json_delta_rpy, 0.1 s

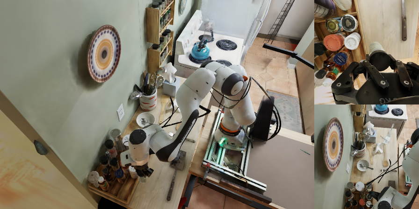R 367 520 198, 0 3 -100, -99 13 1, 51. Camera 134 843 1193, 27 -60 -75, -91 -42 0

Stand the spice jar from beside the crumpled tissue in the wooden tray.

{"arm": {"position": {"x": 12.9, "y": 9.7, "z": -5.6}, "rotation": {"roll": -0.6, "pitch": -0.3, "yaw": 1.9}, "grip": 0.12}}
